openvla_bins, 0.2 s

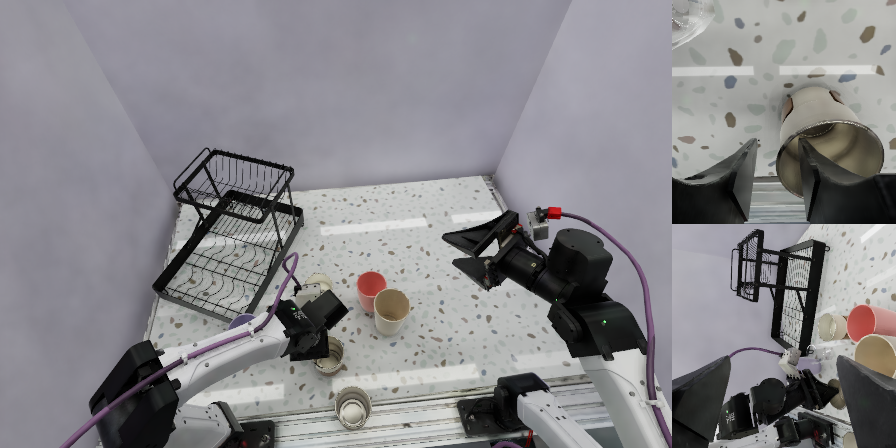R 230 48 637, -53 -44 72, 45 58 68, 88. L -58 299 787, 0 32 95, 100 -9 3, 34. Camera 873, -3 -63 -78

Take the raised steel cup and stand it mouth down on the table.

128 128 128 128 128 128 255 129 129 127 126 129 129 0
